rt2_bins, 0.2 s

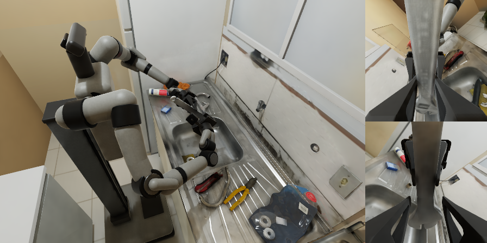R 422 -20 207, 9 99 -9, 70 0 72, 54. L 393 -4 233, 10 -99 -10, -71 0 -71, 28. Camera 127 -670 854, 22 68 -70, 95 -30 0

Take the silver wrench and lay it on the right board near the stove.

0 128 128 128 128 128 127 223 128 128 128 128 128 128 255
